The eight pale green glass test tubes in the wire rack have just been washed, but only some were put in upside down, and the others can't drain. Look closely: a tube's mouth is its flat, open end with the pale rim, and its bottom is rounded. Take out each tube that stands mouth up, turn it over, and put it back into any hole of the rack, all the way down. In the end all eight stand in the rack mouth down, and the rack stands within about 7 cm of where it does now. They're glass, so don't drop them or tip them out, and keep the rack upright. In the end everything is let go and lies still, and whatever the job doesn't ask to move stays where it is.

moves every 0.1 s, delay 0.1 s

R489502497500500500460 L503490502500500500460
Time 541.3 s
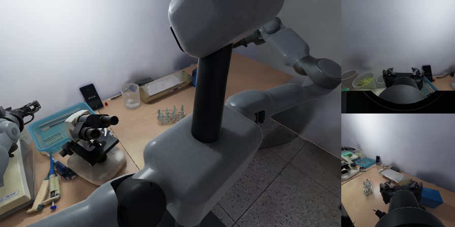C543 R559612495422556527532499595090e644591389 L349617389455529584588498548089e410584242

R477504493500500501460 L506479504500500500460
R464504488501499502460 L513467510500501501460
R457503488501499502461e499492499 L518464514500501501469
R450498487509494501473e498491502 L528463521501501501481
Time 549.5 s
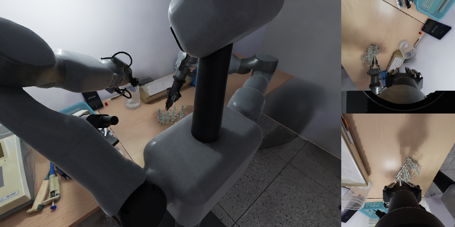C543 R496666433462587468563499423010e610602431 L458623440511565576416466542029e435530307

R498478502 Le484511497
R497477502
R497477501
R497477501e498488501
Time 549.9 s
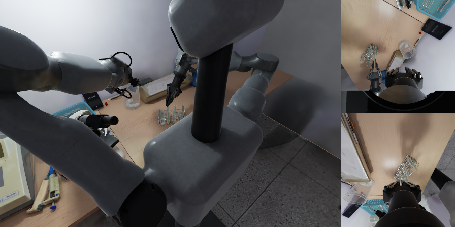C543 R496659433462587468563499422010e610600432 L458623440511564576416466542029e432533306

R493472503500501501491e495485502 Le488508498
R489466507499502502491 Le487510498
R483467508495507504491
R480472510490512504491
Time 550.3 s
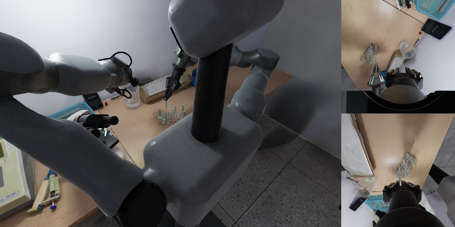C543 R493649434460585467560497420010e608596432 L458623440511565575416466542029e430534306

R479477511489514504491
R479481512489514505491e498493501
R480483510489513505491e499493500 Le491507498
R481484512489514504491 Le491507498
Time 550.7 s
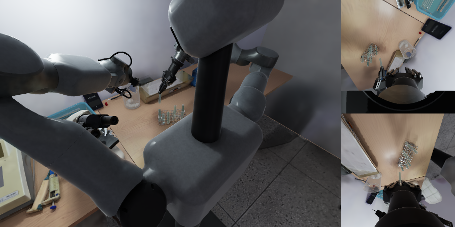C543 R485640438448576462543486411010e607595433 L458622440511565576416465542029e429535306

R479483510489514504491
R480485509488513504491
R481486508489513504491
R481486510489514504491
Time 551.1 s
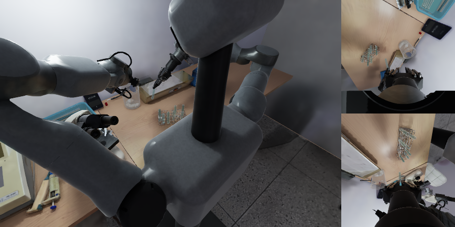C543 R477635442435566461525471408010e607593433 L458623440511565576416466542029e427536305

R481484508489514504491
R481485507490513504491 Le493506499
R482485504490513504491 Le493506499
R482486502489513504491
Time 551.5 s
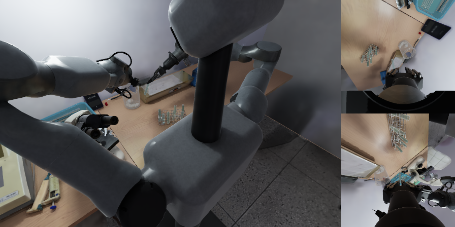C543 R469629446424555466508456411010e608588431 L458623440511565576416466542029e426537305

R484485500489513504491
R484484500488513505491
R485482494489512505491
R487481489491511504491e509497494
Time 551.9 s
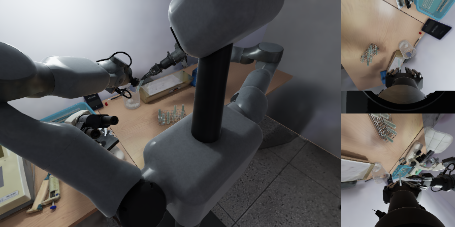C543 R462624446415546474493441420010e610589430 L458623440511565576416466542029e426537305

R492479483496505503491e507494494
R497481483
R498486491
R499493497
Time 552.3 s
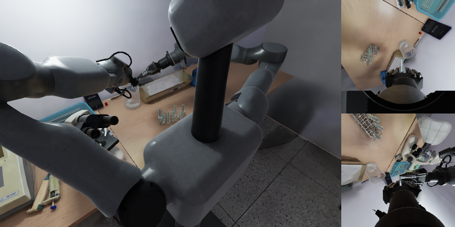C543 R459619441412542477489436424010e613588429 L458623440511565576416466542029e426537305

R499495500
R499495500
R499496500
R500498500
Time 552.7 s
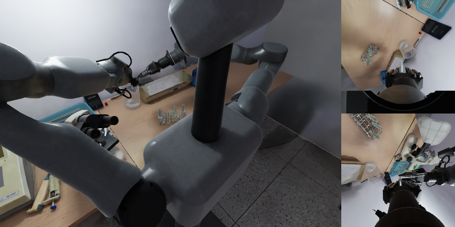C543 R459618440412542477489436424010e613588428 L458623440511565576416466542029e426538305

hold
hold
L500500500500500500471
L500500500500500500471
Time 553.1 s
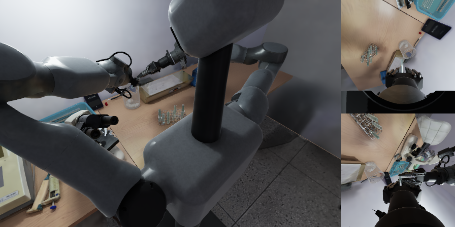C543 R459617440412542477489436424010e613588428 L458623440511565576416466542023e426538305

L500500500500500500483
L499500500500500500491
R500500500500500500519 L499500500500500500491
R500500500500500500519e500493498 L499500500500500500491
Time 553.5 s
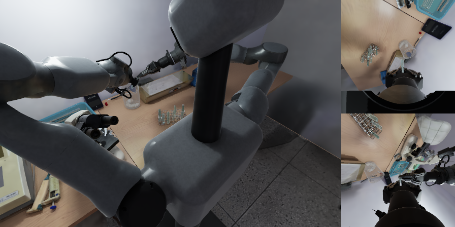C543 R459617440412542477489436424011e613588428 L458622440511565576416466542010e426538305

R503496502500500500516e501492497
R505493504500500499505
R504493505
R501497504 L500500500497486483491
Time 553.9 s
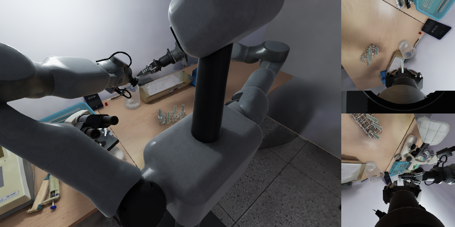C543 R460615441412542477489436424027e613586428 L458622440511565576416466542010e425538305

R500499502 L501500500495471466491e482518499
R501500502 L502499500495467462491
L505501499494468461491
Re500489497 L504500500495469461491
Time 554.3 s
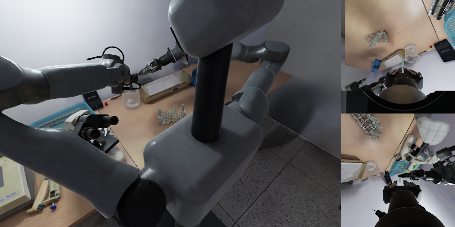C543 R461615442412542477489436424027e613586428 L457622440510565576401513503010e419544305

R500499501e500487497 L502500500495468461491
R500499501 L501499500495467462491
R500498501 L502499501495468462491
L503499501495468461491
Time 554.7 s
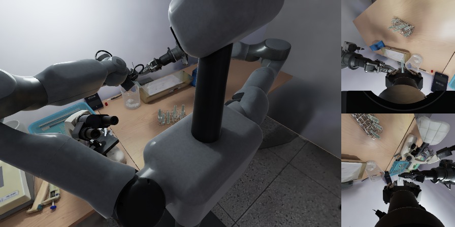C543 R461615442412542477489436424027e613583427 L457623440511564576435562457010e414551306

L501499500494467461491e489518503
R501500501e500488497 L502499500494468461491e490518503
Re500486496 L501498502495468461491
L501499501495467461491
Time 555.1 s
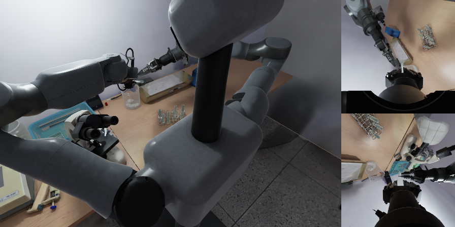C543 R461615442412542477489436424027e613582427 L457623440511564576507576435010e409559307

R500498500 L502499501495467461491
R499500500 L502498501495468461491e500500500
R499503499 L499498501495468462491e504488497
R497505497500500500495e497485497 L497498501497479477491
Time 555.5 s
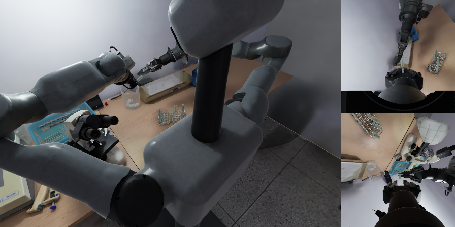C543 R461614442412542477489436424027e613580426 L458623440512564576573547450010e406567308

R497506495500500500495e496482497 L498501500498491492491
R498506495 L501501499e511477498
R499503497500500500476 Le514470497
R500501499499500500477
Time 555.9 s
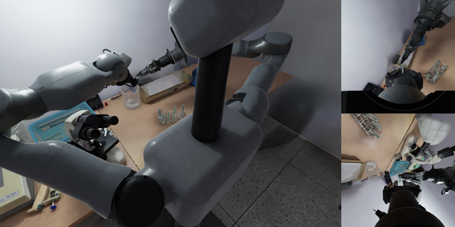C543 R459616441412542478489436424019e612576426 L457623440510564576584535459010e407562307

R501501500499500500487e498489497
R501501500500500500491e498490497 L502502499e504493500
R501500500500500500491 L501500500e505491499
R500499500500500500491
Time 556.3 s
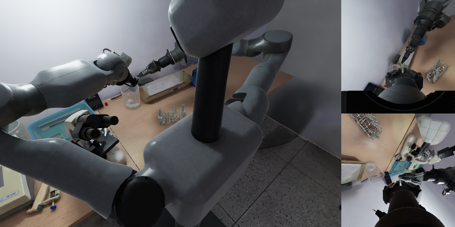C543 R459617441412542477489436424010e611574426 L457623440510564576584535459010e409559307

hold
hold
hold
hold
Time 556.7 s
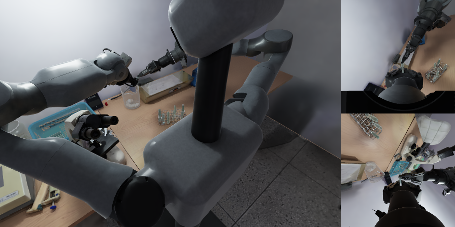C543 R459617441412542477489436424010e611574425 L457623440510564576584535459010e410558307

hold
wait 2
L501500500500500500519
L501500500500500500519
R501505506 L500500500500500500515e510483498
